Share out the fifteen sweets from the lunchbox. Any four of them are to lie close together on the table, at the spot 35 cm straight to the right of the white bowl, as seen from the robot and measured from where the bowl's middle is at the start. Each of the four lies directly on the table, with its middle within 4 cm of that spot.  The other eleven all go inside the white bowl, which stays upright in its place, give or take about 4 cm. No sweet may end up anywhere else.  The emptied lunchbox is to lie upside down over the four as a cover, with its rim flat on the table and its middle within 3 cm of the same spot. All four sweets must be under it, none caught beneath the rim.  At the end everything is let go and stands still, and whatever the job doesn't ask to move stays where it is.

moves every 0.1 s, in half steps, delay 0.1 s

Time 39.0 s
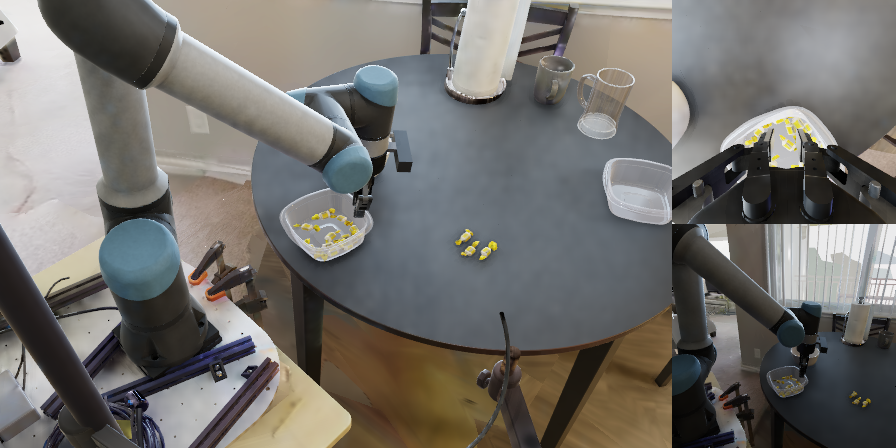C545 R501709466492600504495504400026

R341514535501562506500
R376510525501550506500
R420506516501532504500
R451504510500518502500
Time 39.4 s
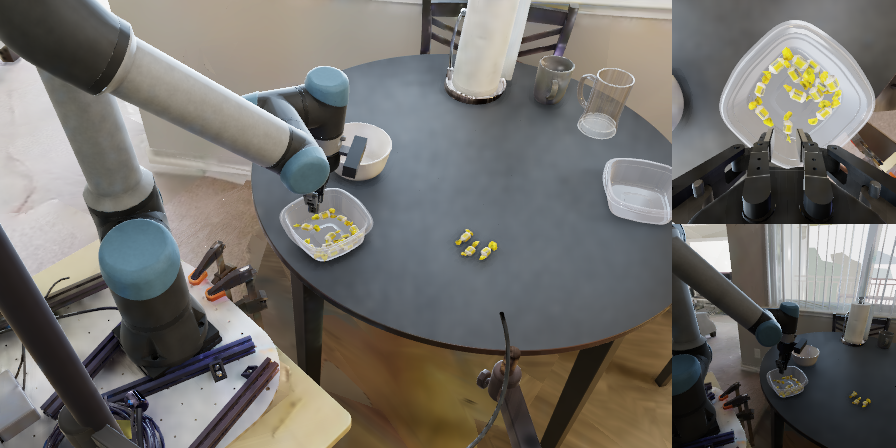C545 R484711470491599506472503404026

R474500504500510500500
R488500502
R494498501
hold
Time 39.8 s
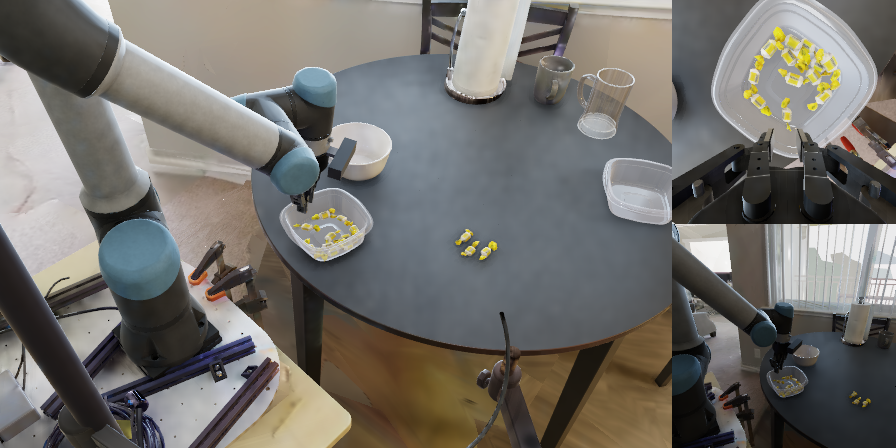C545 R480711471490599507466503406026

hold
hold
hold
hold
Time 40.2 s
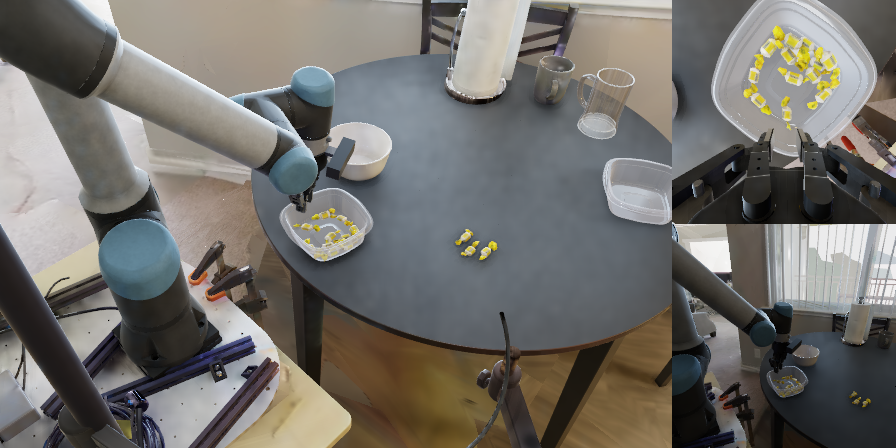C545 R480711471491599507466503406026

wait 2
R507514495
R515528492
R517562489
R517592489
R511598492
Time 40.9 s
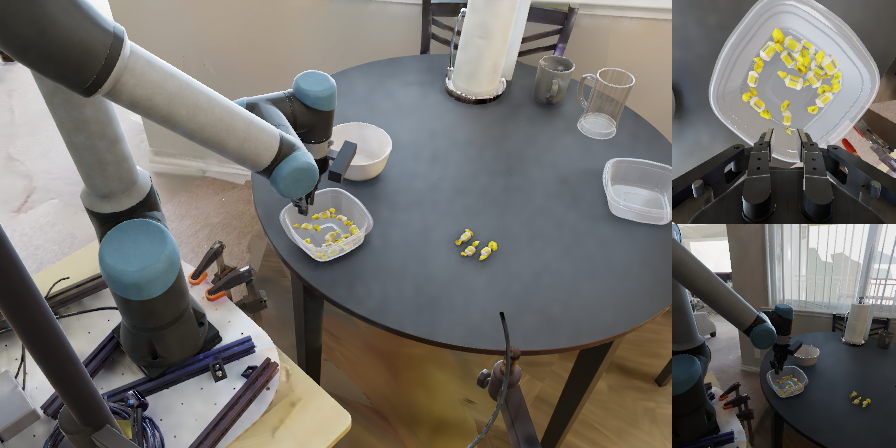C545 R481715470491599507466504406026

R505592493
R501568496
R499544496
R500526498
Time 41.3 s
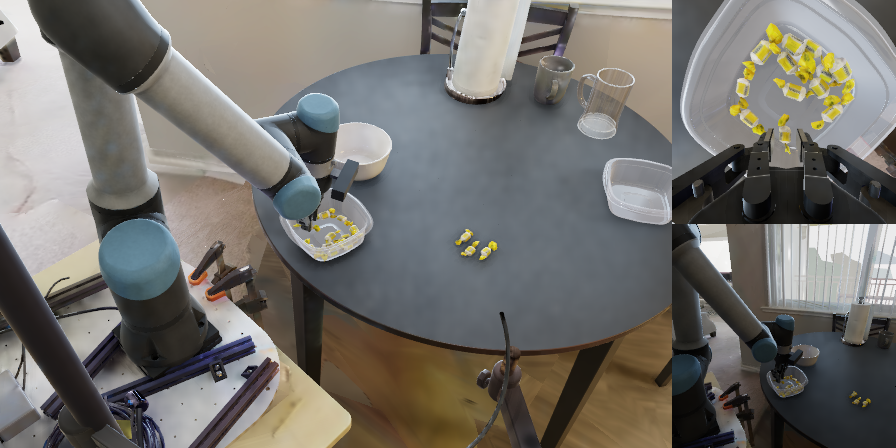C545 R482725470491599507466504406026

R500514498
R500508498
R500506498
R500504498500500502473
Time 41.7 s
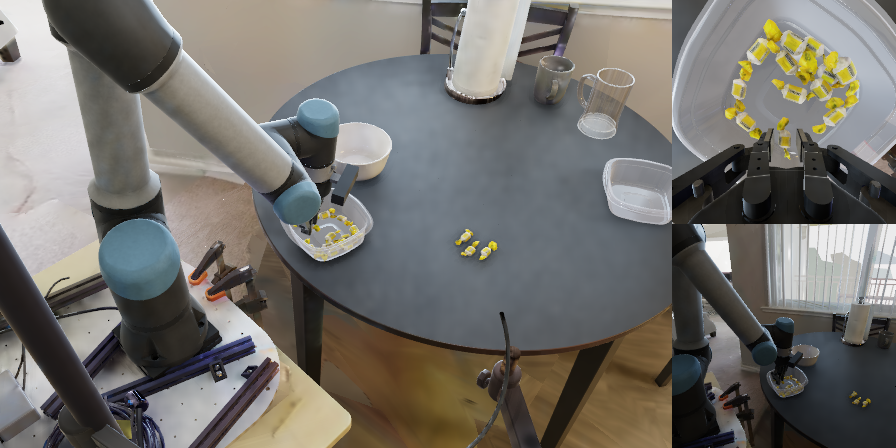C545 R482727470491599507466504406026

R500504498500500500473
R500502500500500500473
hold
R500500500500500500485
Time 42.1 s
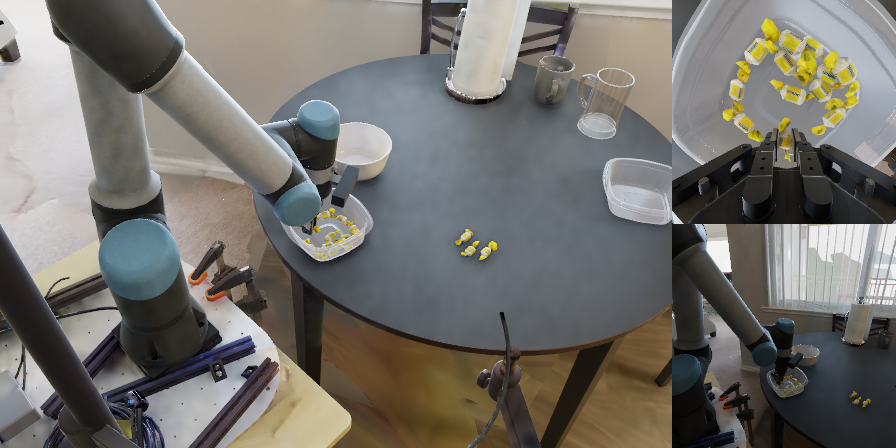C545 R482727470491599507466503406015

R500498500500500500486
R500498500500500500486
R500498500500500500486
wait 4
R500488500
R500478500
R500452502497500496490
R502428502495500491490
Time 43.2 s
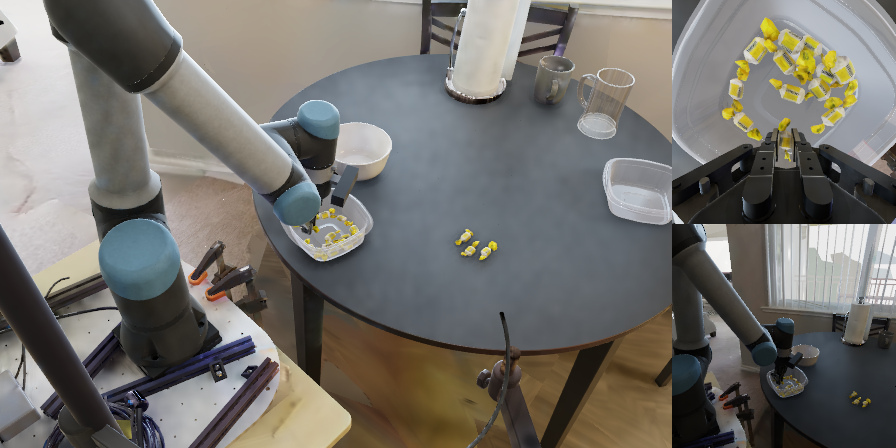C545 R482726469490599507466503406014

R503404504492500485490
R503388504489500481490
R503398504489500483490
R503414504490500485490
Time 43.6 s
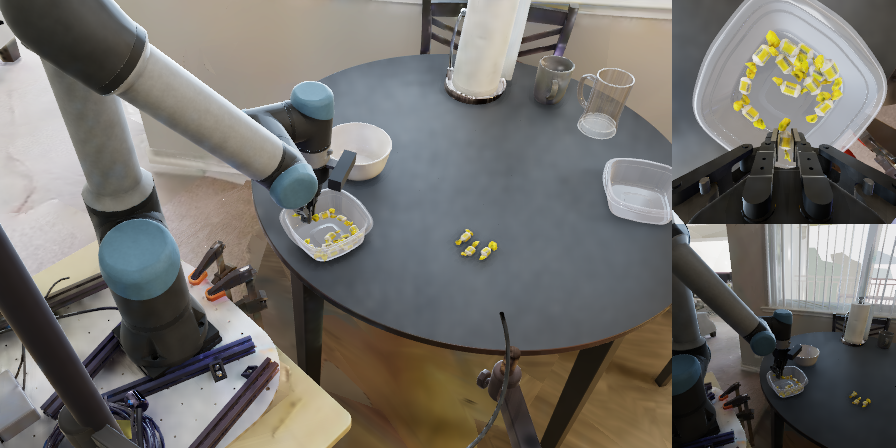C545 R482717469495600503466501406014

R503440504494500489490
R503460504497500492490
R503476504
R503486504
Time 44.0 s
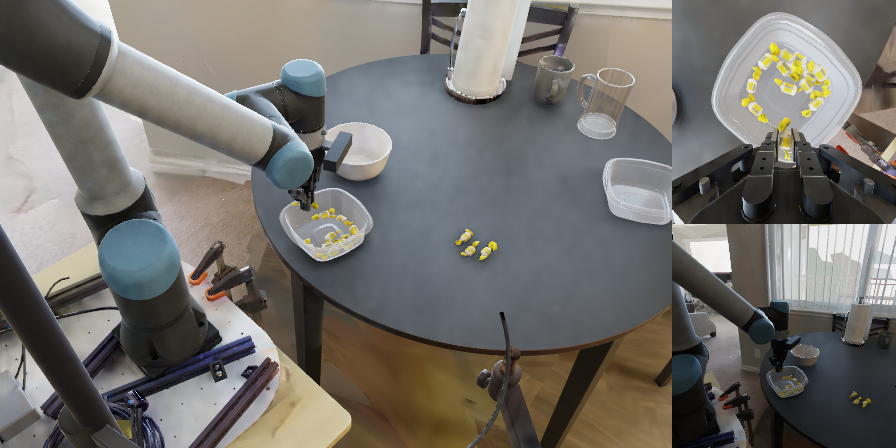C545 R481709469499600500466500406014

R503490504
R503492504
R503494504
R503494504
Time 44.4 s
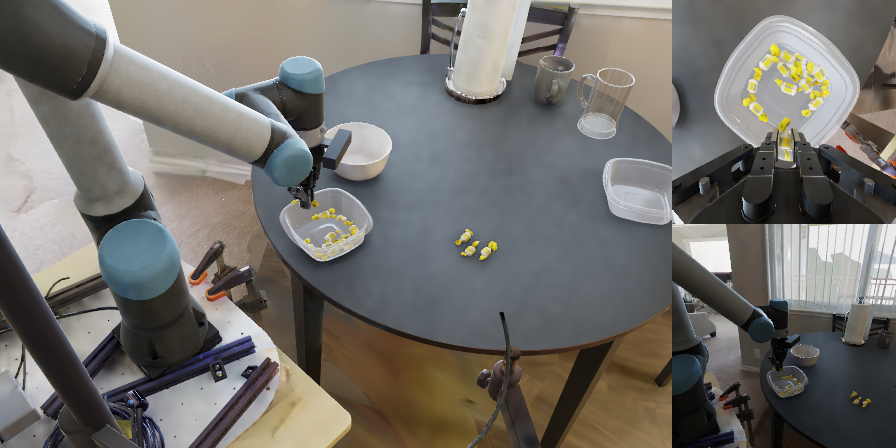C545 R482708469500600500466500406014

R502498502
hold
hold
hold
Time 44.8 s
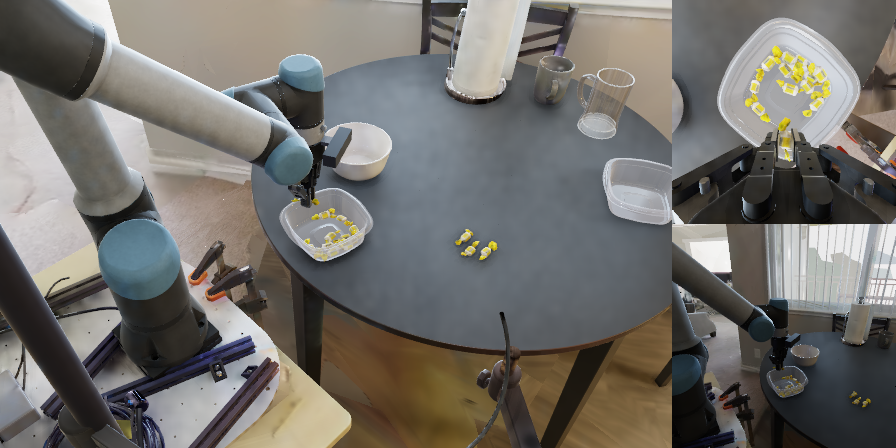C545 R482708470501600500466500406014

hold
R516502500500494500490
R530502497500490500490
R574502497500476500490
R614502493500462500490
R656502490500450500490
R687502489498440500490
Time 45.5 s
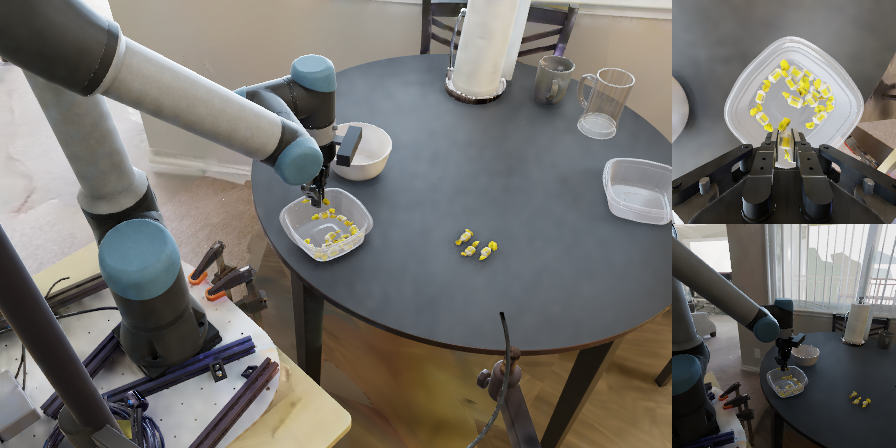C545 R491708469501600500477500403014

R707504488498434502490
R717504487498430502490
R722506486500428502490
R724506484500426502490
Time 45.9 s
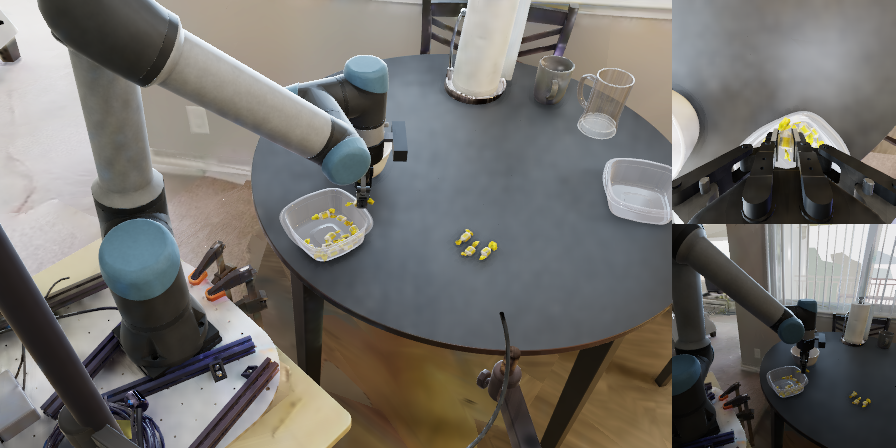C545 R513708469500600500501500400014

R726506483500426500490
R726506483500426500490
R724508484500426500490
R724508484500428500490
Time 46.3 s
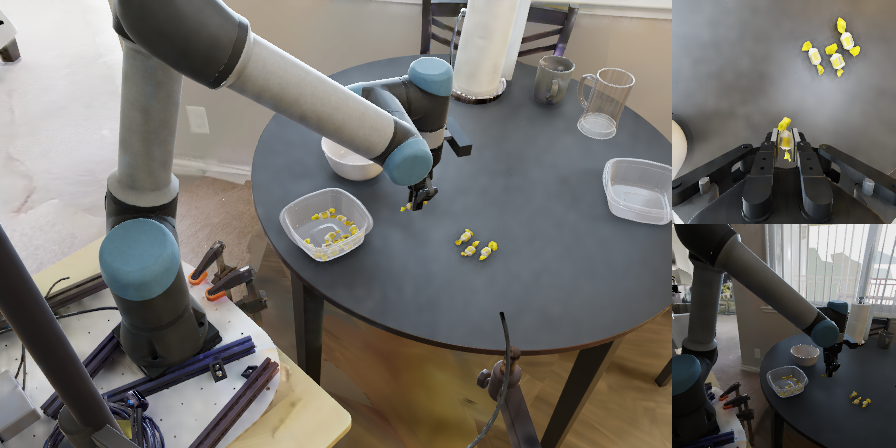C545 R544708467501600500535500406014

R712532486500428502490
R702556485498428502490
R652588489498444502490
R604612492500458502490
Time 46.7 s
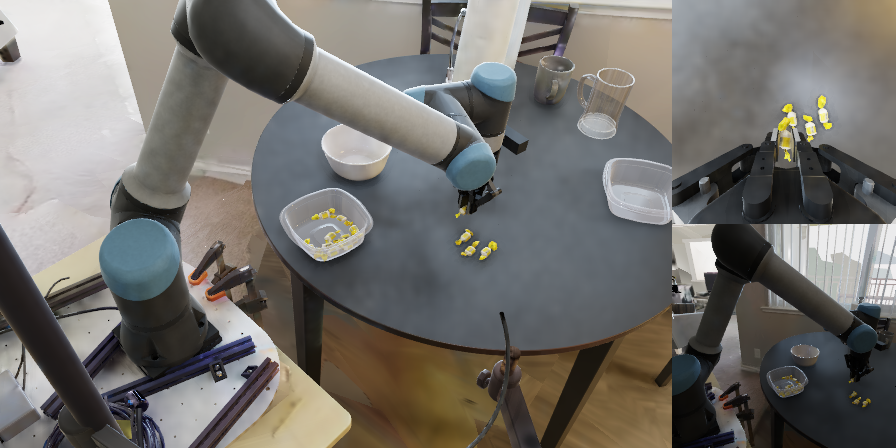C545 R569711465500600500561500421014

R560608493500474500490
R530596495500484500490
R514568496500492500490
R506544497
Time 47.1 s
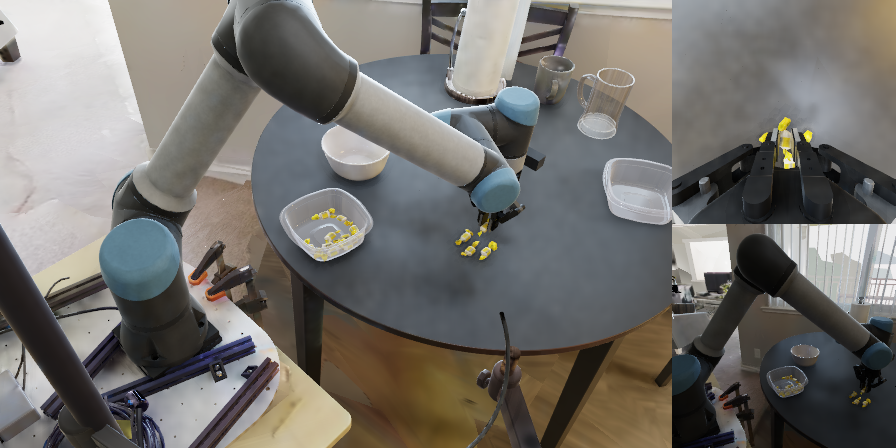C545 R576723465501600500570500428014

R502526498500498502514
R497514496500500502506
R497508496500500502506
R498506498500500502506
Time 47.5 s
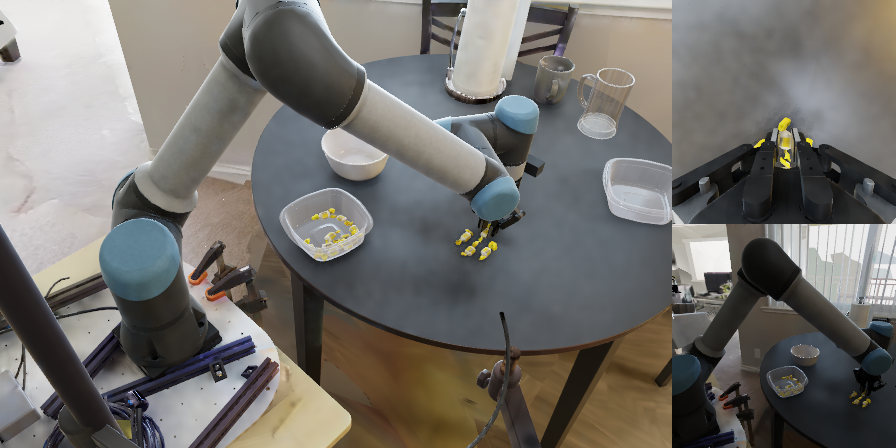C545 R577725465500600500570500429017

R498504498
R498504498
hold
hold
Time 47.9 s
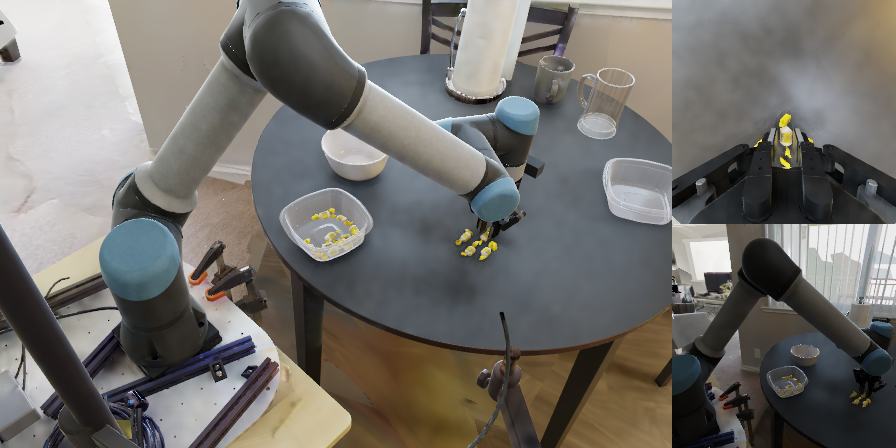C545 R577726465500600500570500429020

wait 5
R498486500500498502500
R494474499503498504500
R477440497506492511500
R463406498509488517500
R428396493520476535506
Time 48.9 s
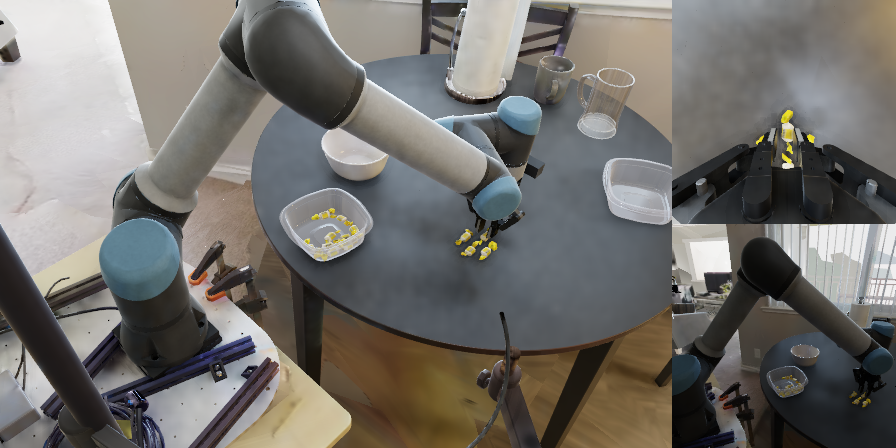C545 R574723464496600502572504430020

R397396490528464550506
R362416485536456565506
R337436483542448575506
R319452479547446580500
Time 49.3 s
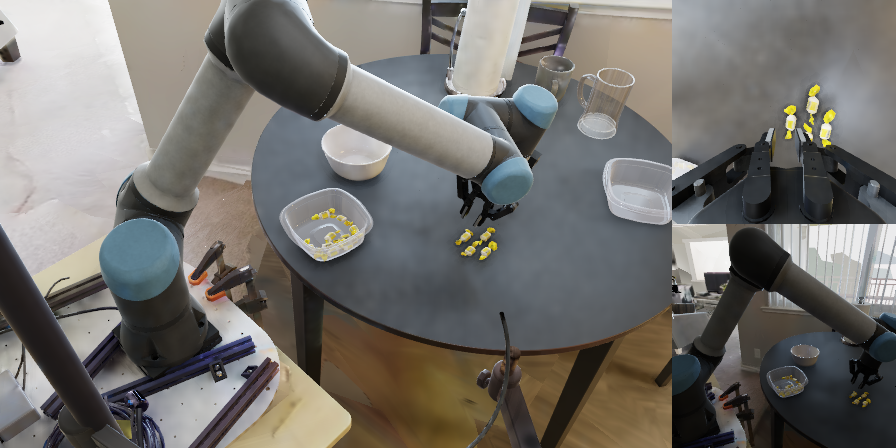C545 R564714463477597509577524441025

R311462479547444582500
R317468480546446578500
R327470480544450574500
R362478483536460561500
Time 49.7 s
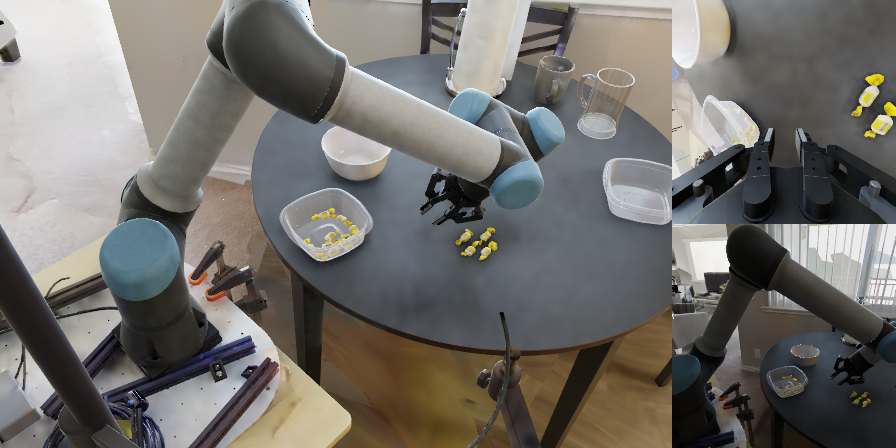C545 R538709460439578516572563470026

R393482486528468548500
R432488490519480531500
R461492494511488519500
R479496497505494509500
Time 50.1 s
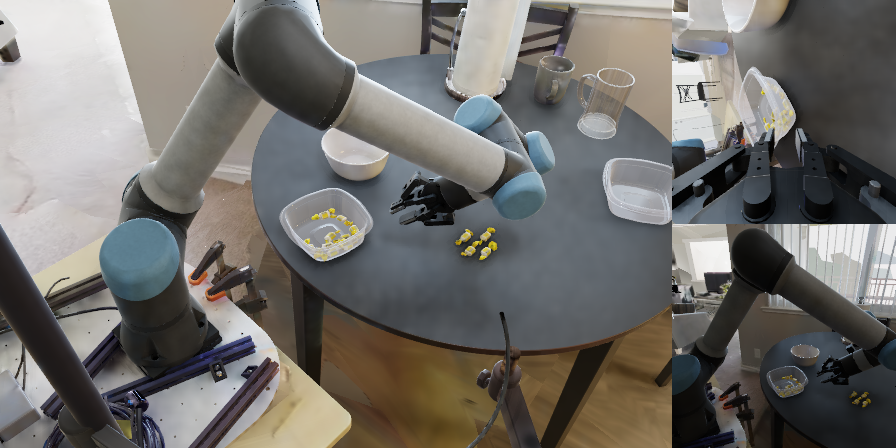C545 R527707459425564516562577485026

R492498499
hold
hold
hold
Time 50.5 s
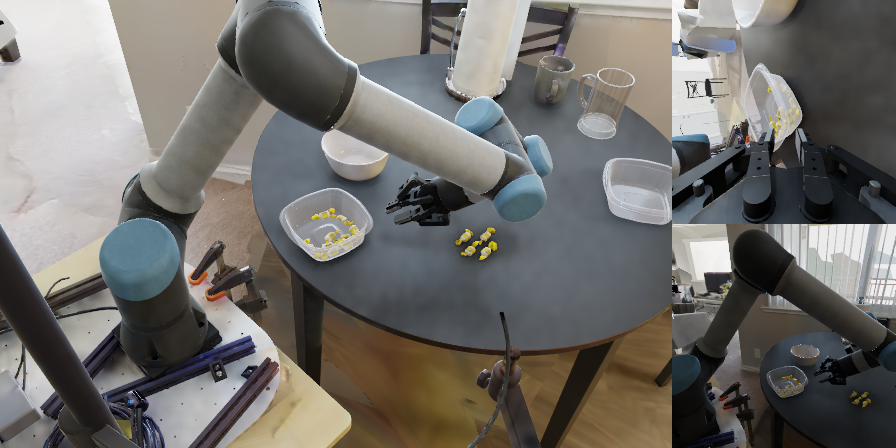C545 R525707459422561516560579488026

hold
R498504500501500506500
R494508501502500512500
R484522502507500529500
R477534506509500547500
R471542507511500559500
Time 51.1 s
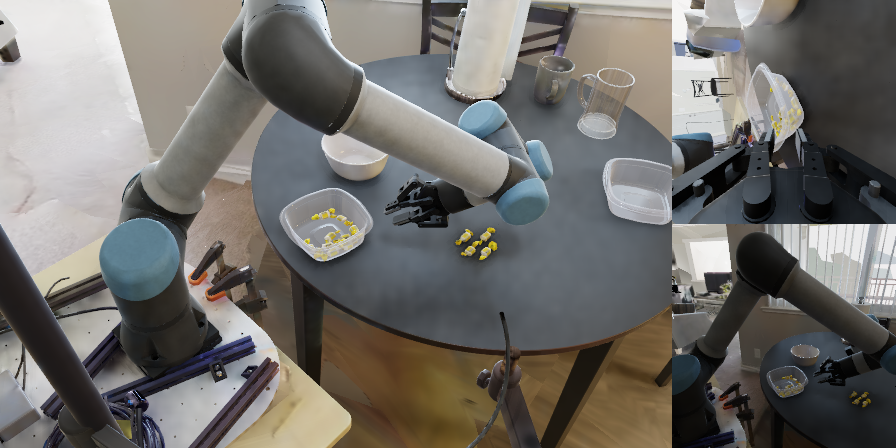C545 R524708459418555516554584489026

R469546507514500567500
R465538507510500555500
R461530508508502541500
R461518508506502525500
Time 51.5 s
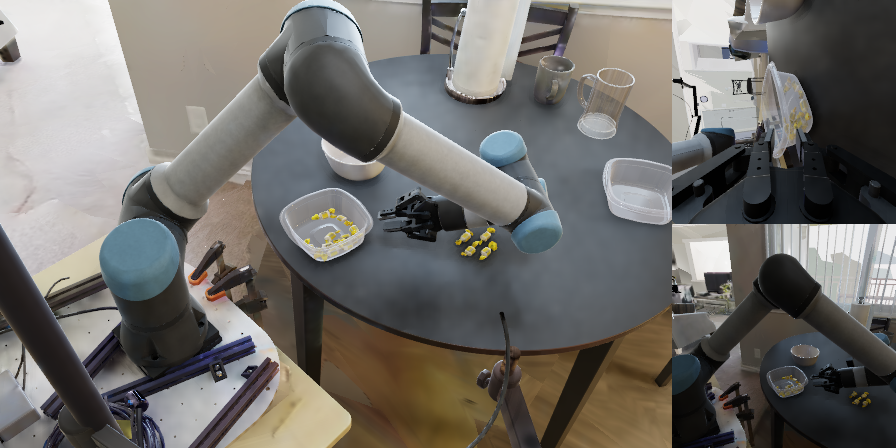C545 R520714460407532518531595494026

R459510508502502514500
R467506507501500508500
R475504506
R484500504
